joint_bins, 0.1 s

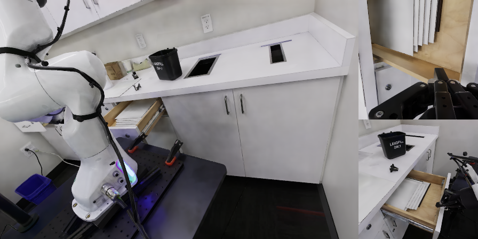R joints 55 27 26 -133 -93 129 55, 202 500 -12, 70 14 -70, -68 -15 -72, 0. Camera -150 -498 356, 62 59 -51, 52 -80 -29

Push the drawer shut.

130 127 131 126 133 127 129 0
